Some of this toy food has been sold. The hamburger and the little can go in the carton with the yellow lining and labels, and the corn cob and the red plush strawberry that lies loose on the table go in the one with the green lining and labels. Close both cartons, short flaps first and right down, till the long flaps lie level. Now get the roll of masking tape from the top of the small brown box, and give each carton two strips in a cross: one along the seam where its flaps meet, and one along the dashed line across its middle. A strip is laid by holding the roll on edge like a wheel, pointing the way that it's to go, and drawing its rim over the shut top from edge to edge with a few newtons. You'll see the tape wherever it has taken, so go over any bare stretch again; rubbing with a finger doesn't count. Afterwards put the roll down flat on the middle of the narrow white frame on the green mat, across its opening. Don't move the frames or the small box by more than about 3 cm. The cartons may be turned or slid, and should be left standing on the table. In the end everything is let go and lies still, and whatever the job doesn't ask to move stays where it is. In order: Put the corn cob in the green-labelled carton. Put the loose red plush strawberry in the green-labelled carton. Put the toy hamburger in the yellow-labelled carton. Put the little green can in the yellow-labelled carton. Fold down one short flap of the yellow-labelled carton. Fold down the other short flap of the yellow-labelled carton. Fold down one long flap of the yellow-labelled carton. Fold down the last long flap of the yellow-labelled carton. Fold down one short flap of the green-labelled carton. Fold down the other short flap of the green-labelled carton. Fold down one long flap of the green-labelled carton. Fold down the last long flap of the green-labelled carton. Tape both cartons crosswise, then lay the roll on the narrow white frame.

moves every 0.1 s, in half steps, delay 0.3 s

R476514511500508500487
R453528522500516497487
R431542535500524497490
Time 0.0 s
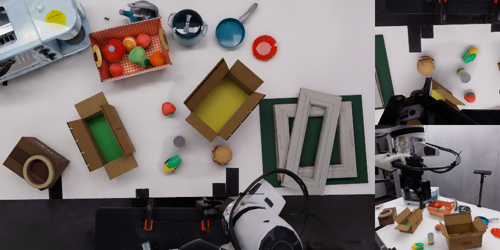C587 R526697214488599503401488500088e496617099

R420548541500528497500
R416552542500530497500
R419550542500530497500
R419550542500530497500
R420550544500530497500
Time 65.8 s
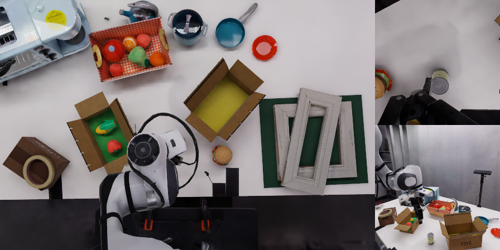C587 R485750243504600495407505537088e494607158

R602502501508462500500
R603500502507462498500
R603500502507462498500
R603500502506464500500
R603502502506464500500
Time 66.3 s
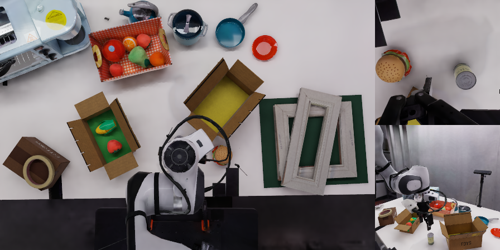C587 R503751241502600497401502516088e498607156

R605504503506460500500
R602504506506458500500
R585506510506464500500
R576514515506470500500
R566520519504474498500
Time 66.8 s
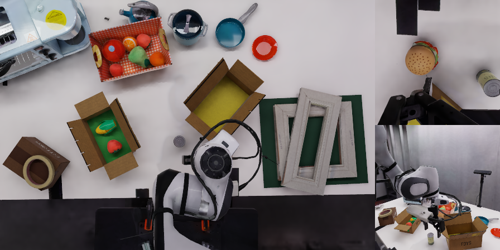C587 R521751238500600498400500493088e501607155

R562526521503478497500
R558528523504482496500
R554526524504486496500
R542526525504490496500
R537524525503492494500
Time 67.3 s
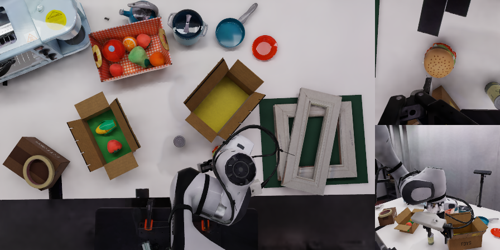C587 R532752236498600499403498475088e503607156

R531526525503492494500
R528526526503492494500
R528526526503492497500
R528524526503494497500
R528518526503496494500
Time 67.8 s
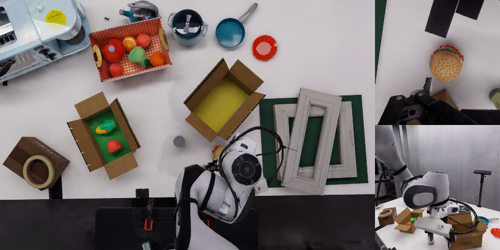C587 R535756236498600499405498469088e504608161

R525512526503498494500
R524508524503498494500
R522506526503498494500
R521506524503500494500
R519506520
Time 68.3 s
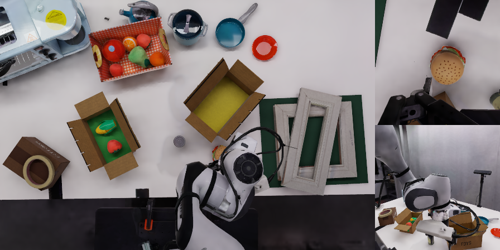C587 R536758236497600499406497466088e504609164

R515506513
R509504505
R504502501
hold
R497498497
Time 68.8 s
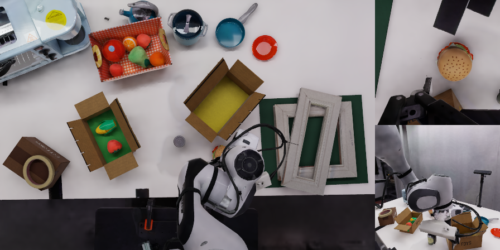C587 R538759239499600500406499466088e504610166

R496496499
R496496499
R497496497
R497496497
R499496499
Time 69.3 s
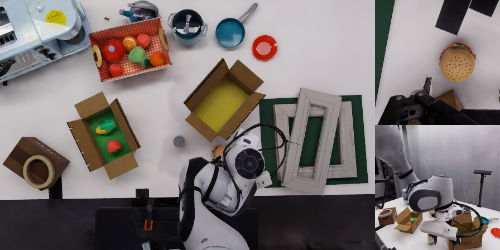C587 R539760239500600500406500466088e504610167

R497496497
R497496497
R497496497
R497498497
R497498497
R497500494
R497500494
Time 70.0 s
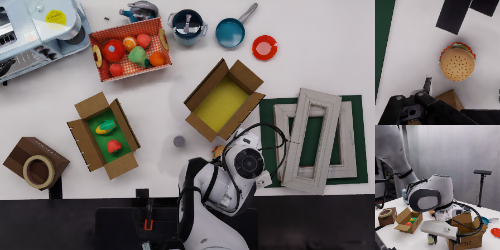C587 R539759239500600500406500465088e504610167

R497500494
hold
hold
hold
hold
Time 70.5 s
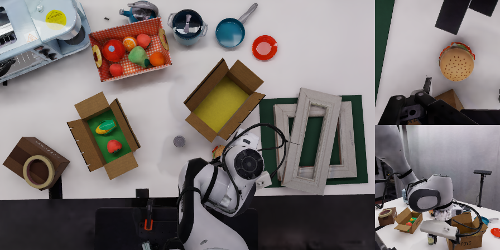C587 R539759239500600500406500466088e504610167

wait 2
R497516503500516500500
R495532506500532500500
R495560506500532500500
R495588509501526499500
R496606510500516500500
R499614510499508499500
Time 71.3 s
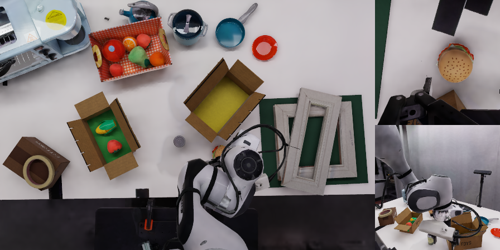C587 R538760238500600500404500474088e504610168

R505606510
R511592512
R514578518
R512568519
R511550518
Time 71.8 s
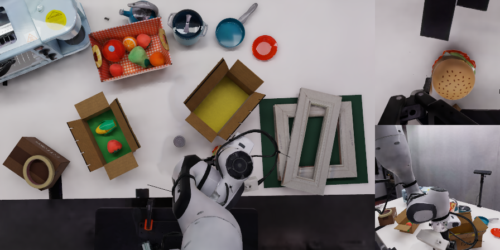C587 R536774237500600500401500483088e504616180

R509536517
R506524517501498501460
R506518517503498503460
R505516515503498503460
R506516511501498501460
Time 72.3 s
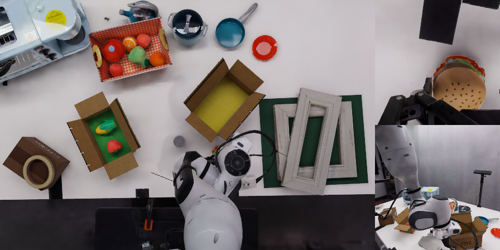C587 R537782237501600499401500483086e506620188

R505516507500498500460
R503516503500498500460
R501516501500498500460
R501516501
R501516501
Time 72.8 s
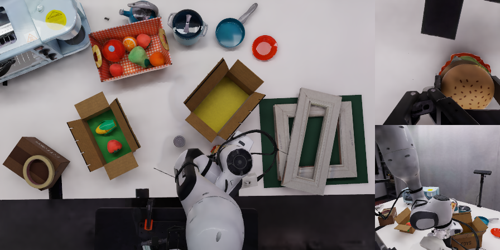C587 R537782239500600501402500483066e507621188

R500516500
R500516500
R500472500
R500428500
R501384499
R496346496
R487324491
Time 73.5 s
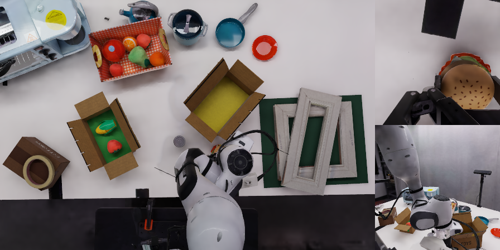C587 R538781240500600501402500482066e507620186

R482320481
R479326484
R481334488
R482384487
R488430486
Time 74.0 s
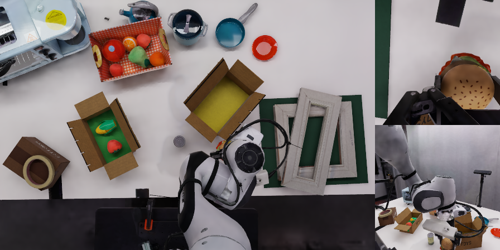C587 R540758243501600501402501480066e504611169

R491470483496504499490
R495492482493504499490
R495498482493504499490
R495498482494504497490
R495496487
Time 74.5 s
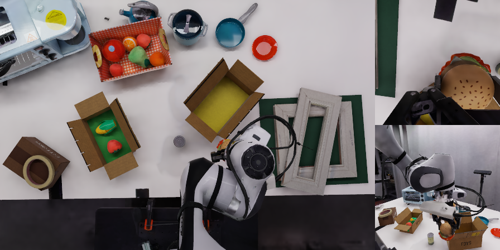C587 R538740244499600503402500481066e503607153

R497494492
R497494494
R498494496
R498496496
R498498496
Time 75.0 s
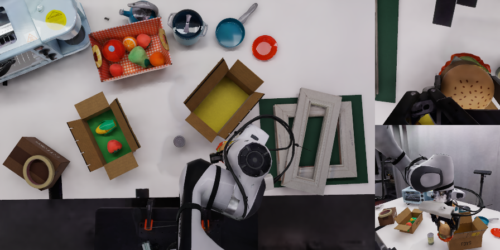C587 R538741243500600500402500482066e503606153

hold
hold
hold
hold
hold
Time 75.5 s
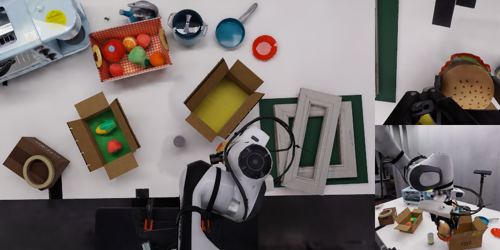C587 R538740242500600500402500482066e503606151

hold
R504474531500492500490
R507446558500484500490
R511446586500478500490
R514460604499476501490
R514482610499476501490
R514506615496478502490
R513518620494478503490
